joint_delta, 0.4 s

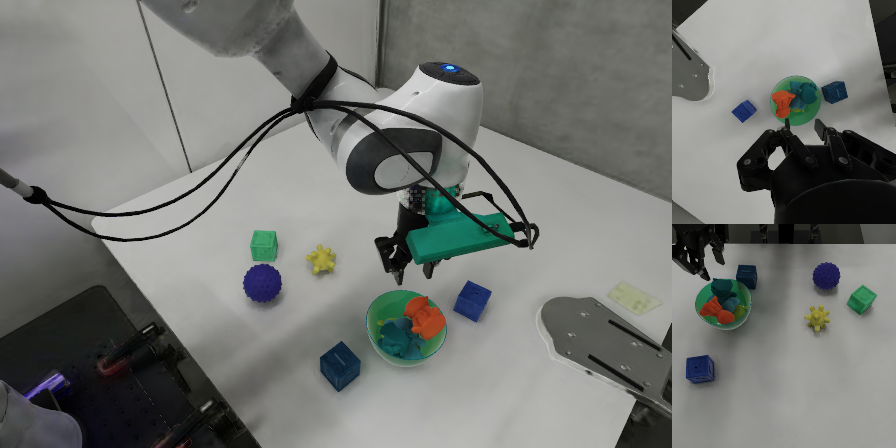R joints -4 28 -15 -116 9 143 -83, 569 -195 210, 0 -2 -100, -86 51 -1, 49. Camera 177 -398 722, 52 51 -68, 70 -72 0

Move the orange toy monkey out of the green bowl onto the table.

R453627539611522498439501
